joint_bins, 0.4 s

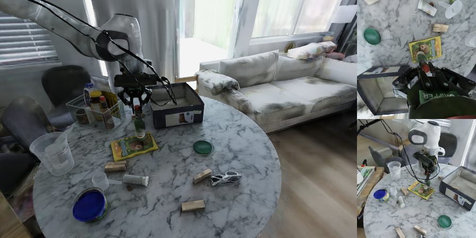R joints -3 21 0 -105 0 126 -51, 630 -39 178, -3 0 -100, -72 69 2, 28. Camera 216 -545 561, 67 48 -56, 58 -82 0

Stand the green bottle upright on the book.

128 130 128 127 128 131 128 0
